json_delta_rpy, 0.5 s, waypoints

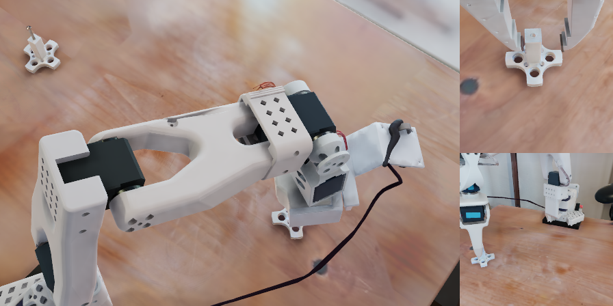R 215 -95 38, 7 -3 -100, 71 70 2, 24. Camera 8 -184 553, 35 29 -89, 64 -77 0

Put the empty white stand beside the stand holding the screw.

{"arm": {"position": {"x": -1.0, "y": 1.0, "z": -9.8}, "rotation": {"roll": 0.0, "pitch": 0.1, "yaw": 0.0}}}
